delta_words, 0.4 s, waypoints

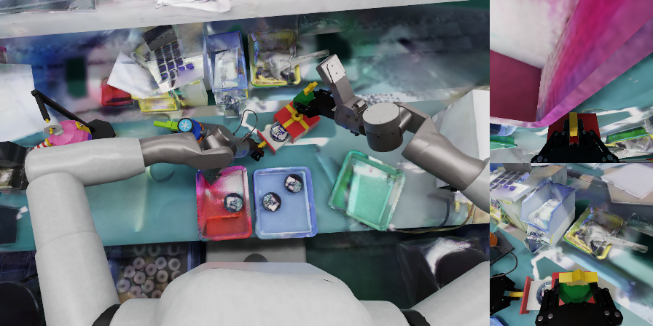R 148 677 372, -46 65 61, 80 0 61, 50. L 16 819 278, 39 87 29, -61 0 79, 12. Camera 855, -3 96 27, 100 4 0

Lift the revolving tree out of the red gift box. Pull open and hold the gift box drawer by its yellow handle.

R right 0 close 43 L left 20 down 11 near 13 tipnear 1 tipleft 2 close 12
